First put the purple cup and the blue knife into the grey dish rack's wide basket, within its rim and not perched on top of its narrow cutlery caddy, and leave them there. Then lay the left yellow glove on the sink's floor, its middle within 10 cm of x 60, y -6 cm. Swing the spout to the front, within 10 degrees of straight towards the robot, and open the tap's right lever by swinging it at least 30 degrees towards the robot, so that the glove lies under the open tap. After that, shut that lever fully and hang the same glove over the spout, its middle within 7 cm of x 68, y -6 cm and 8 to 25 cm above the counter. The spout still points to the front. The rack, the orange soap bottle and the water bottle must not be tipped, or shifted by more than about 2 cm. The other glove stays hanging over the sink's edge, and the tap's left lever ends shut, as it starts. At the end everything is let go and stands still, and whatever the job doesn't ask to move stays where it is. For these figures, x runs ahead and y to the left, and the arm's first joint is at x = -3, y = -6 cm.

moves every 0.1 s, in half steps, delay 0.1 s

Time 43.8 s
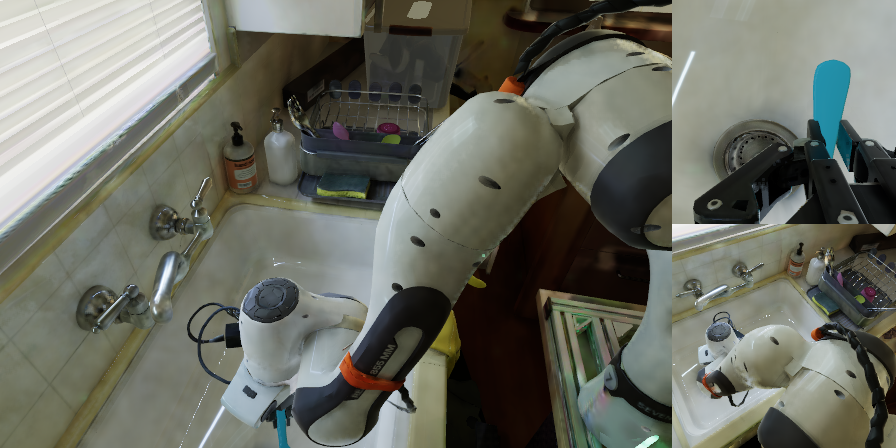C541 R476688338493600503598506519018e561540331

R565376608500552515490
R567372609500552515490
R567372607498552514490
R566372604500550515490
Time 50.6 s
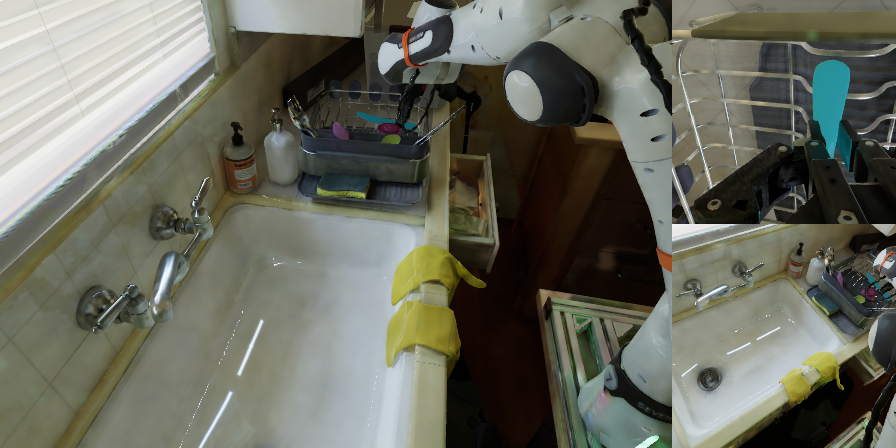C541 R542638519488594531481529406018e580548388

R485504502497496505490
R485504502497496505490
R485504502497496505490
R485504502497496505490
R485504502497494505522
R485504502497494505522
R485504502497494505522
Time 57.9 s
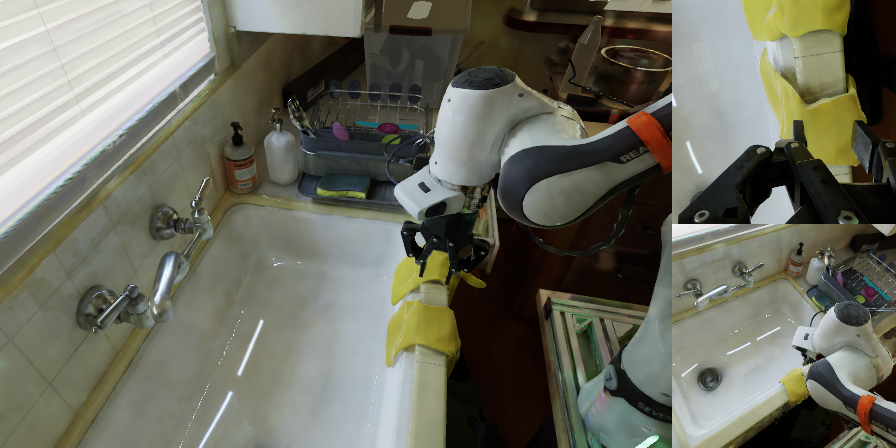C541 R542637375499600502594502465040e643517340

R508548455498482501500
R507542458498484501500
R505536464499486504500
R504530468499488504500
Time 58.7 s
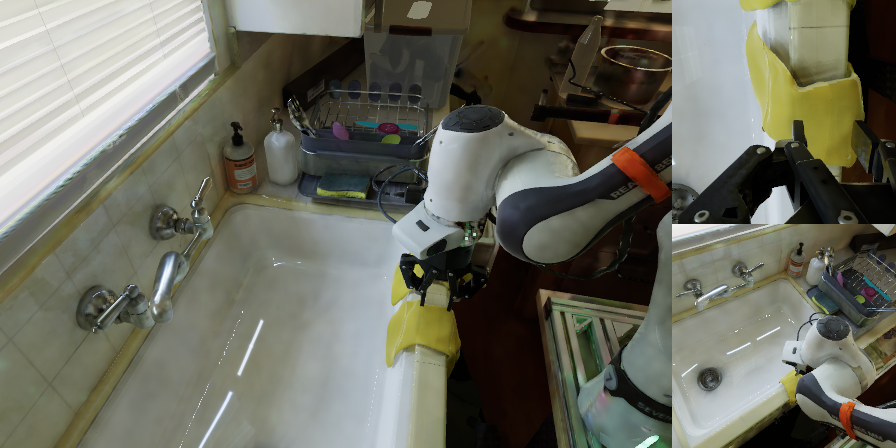C541 R542646368502600501597498475040e637516342

R507518473497492505500
R506514477497494505500
R508508479497496505500
R505506481498496508500
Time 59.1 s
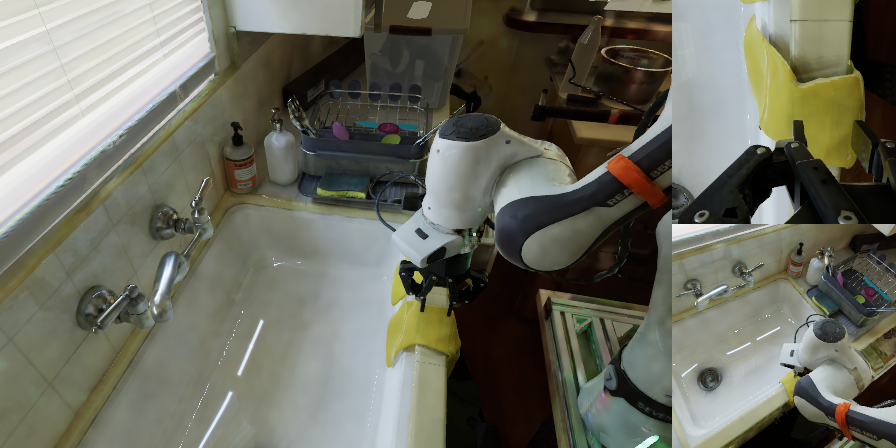C541 R542648367503600501597497478040e635516342

R505506481498496508500
R505504481498496508500
R508504484497498505500
R507498489
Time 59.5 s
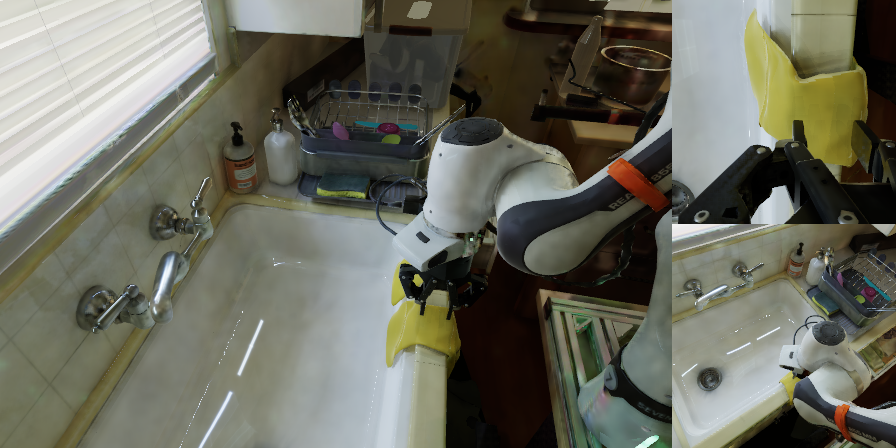C541 R542649365502600501598498479040e636516342

R505494495
R502494499
R501496502
hold
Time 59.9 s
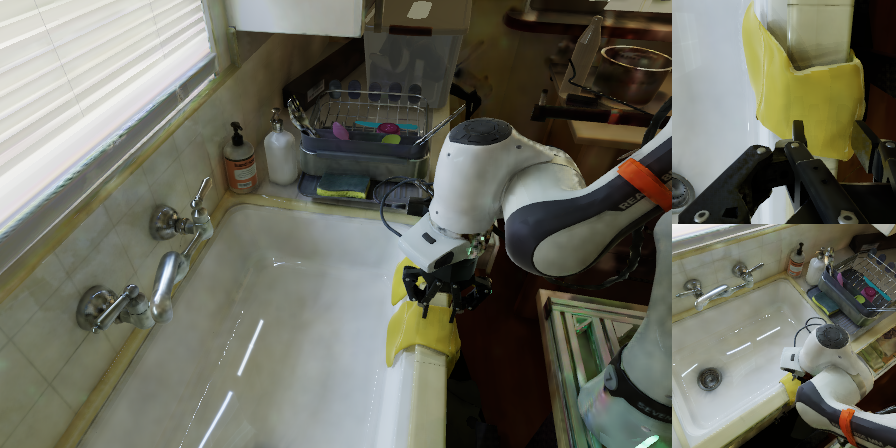C541 R543649364500600499598500479040e638516343

hold
hold
hold
R499518504502500499540
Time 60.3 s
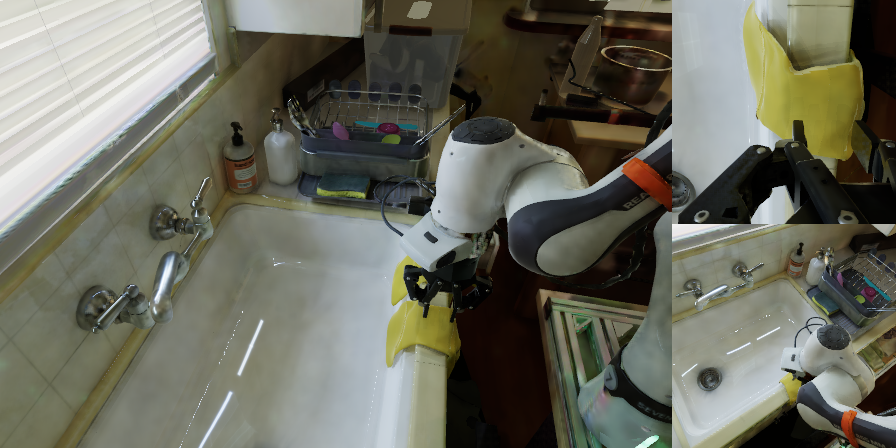C541 R543648364499600499598500479040e639516343

R499534504502500499540
R499534504501502498540
R501540504501502496536
R498540506501502496527
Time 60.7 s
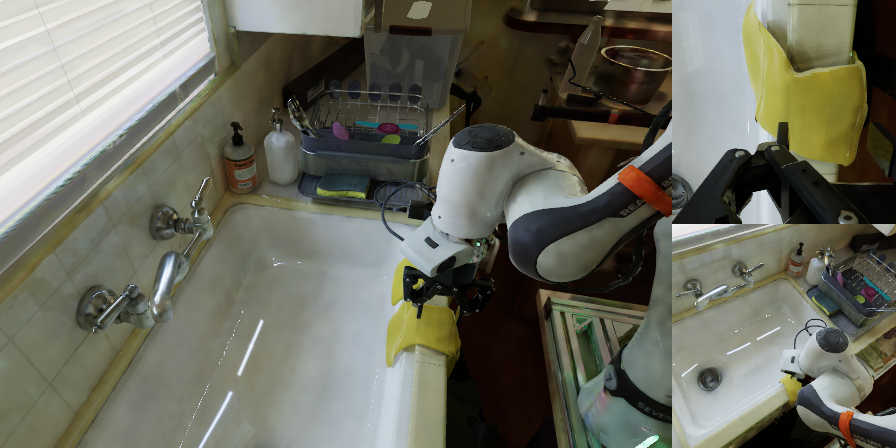C541 R543651364499600500598501480066e637516343

R497540503501502498518
R497532503501500498509
R497528503
R497526503
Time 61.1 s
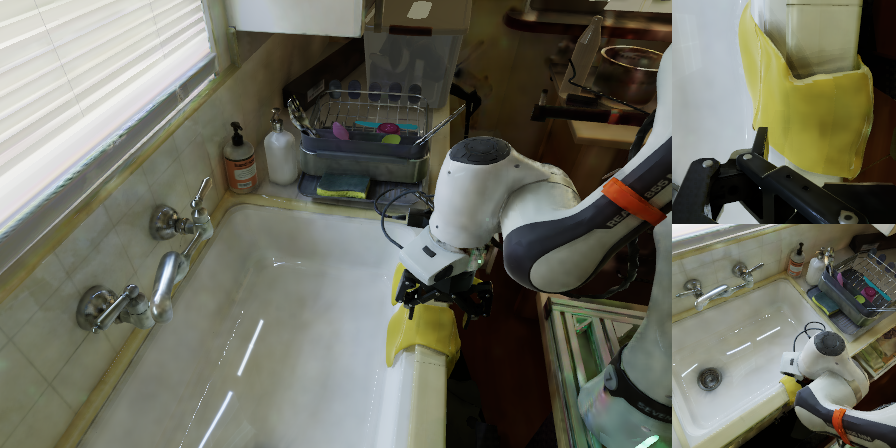C541 R543655364499600500598501479089e632515344

R497526503
R498528501
R498528501
R498524501
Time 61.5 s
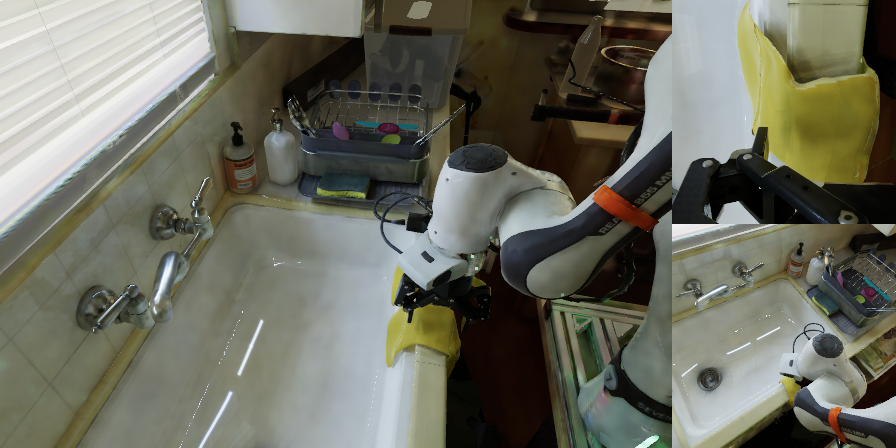C541 R543658365499600500598501479089e628515344

R498518501
R498512501
R498508501
R497506503
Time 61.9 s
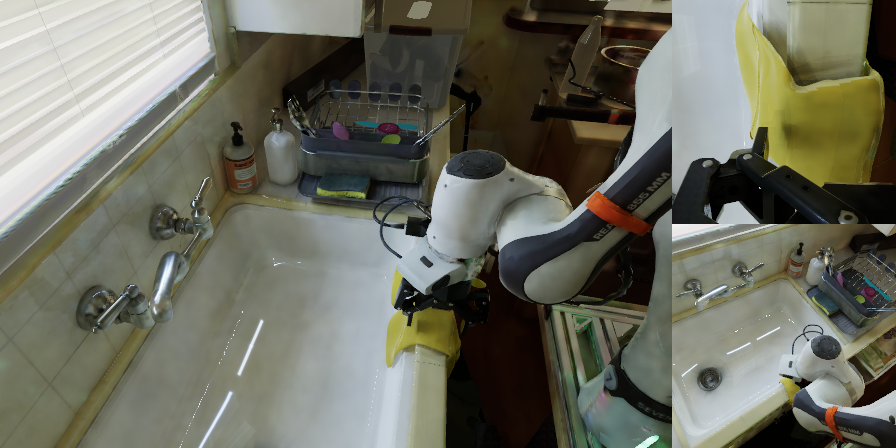C541 R543660365500600500598500479089e626515344

R498506501
R498504501
R496502501
R496500501
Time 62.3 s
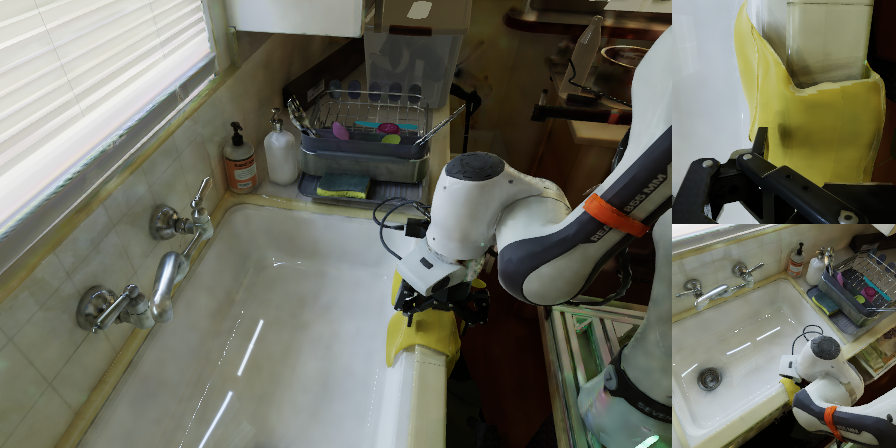C541 R544661365500600500598500480089e625514345

R496498501
hold
hold
hold
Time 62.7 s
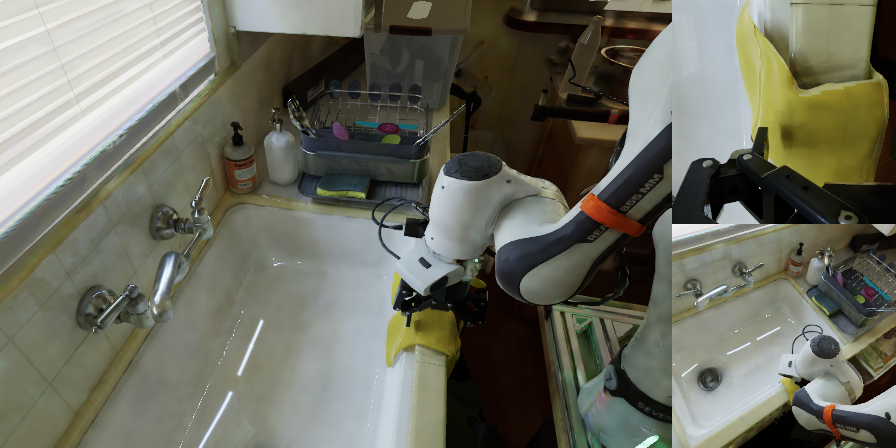C541 R543661365500600500598500480089e624514345

hold
hold
R502498499501500498460
R502494499501500498460
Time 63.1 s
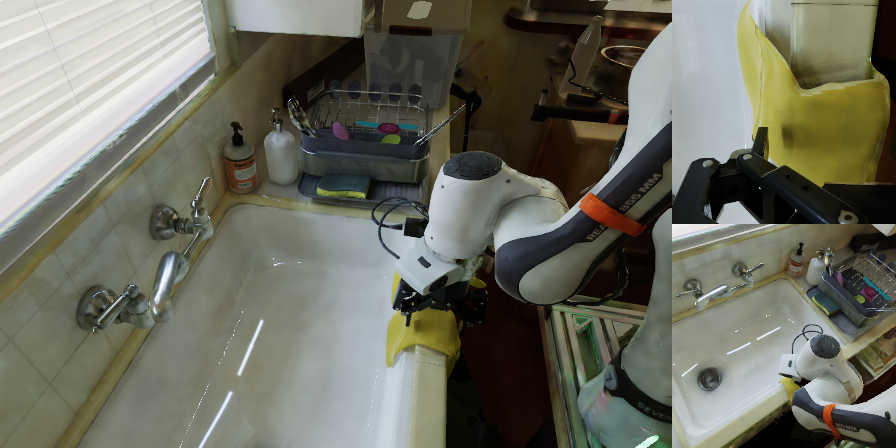C541 R543661365500600500598500479087e624514345

R502492499501500498460
R498488499502500501460
R496488501501500502460
R498492501502500501460
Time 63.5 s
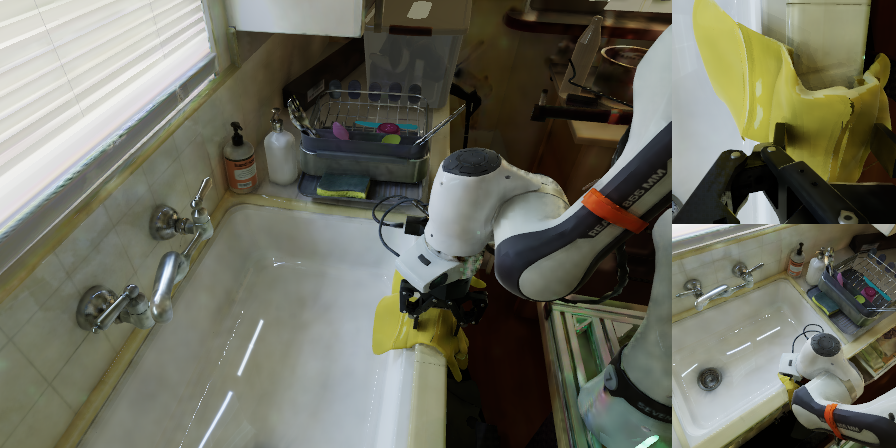C541 R543660365501600499598499479065e626515345

R498490501502500501460
R499490502502500501460
R499490502502500501460
R502490501502500501460
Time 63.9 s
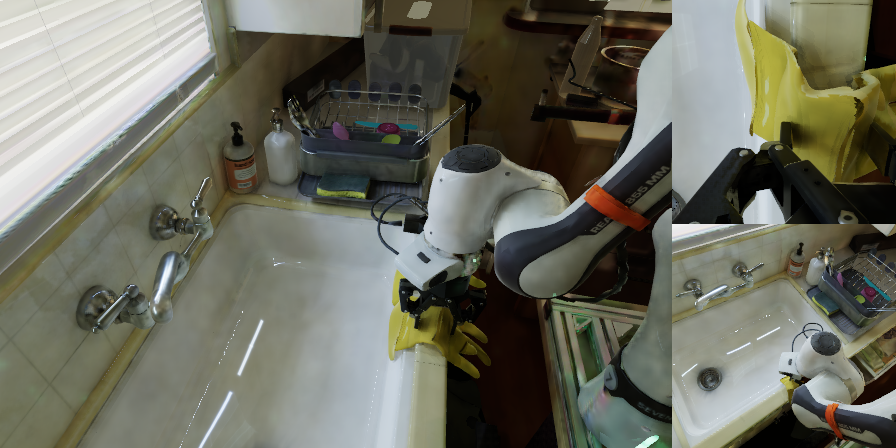C541 R543658365501600500598499479058e627515344

R502490501502500501460
R502490501502500501460
R502490501
R502490501
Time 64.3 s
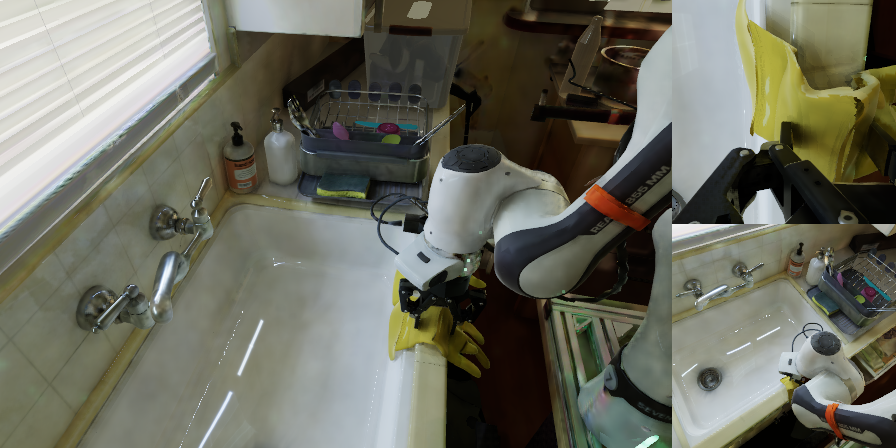C541 R543658365501600500598499479057e627515344

R502490501
R504490501
R504490501
R503492503
